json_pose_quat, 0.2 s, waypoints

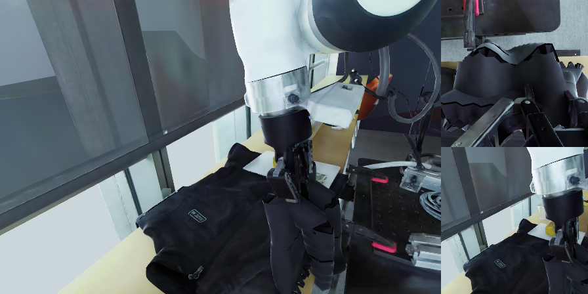R 416 261 193, -23 -1 -97, 0 100 -2, 33. Camera 341 578 444, 54 -73 -41, -82 -56 -9
{"arm": {"position": [0.416, 0.261, 0.193], "rotation": [0.114, -0.003, -0.993, 0.008], "gripper": 0.033}}

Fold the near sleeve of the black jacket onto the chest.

{"arm": {"position": [0.446, 0.267, 0.169], "rotation": [0.209, 0.004, -0.978, -0.002], "gripper": 0.000}}
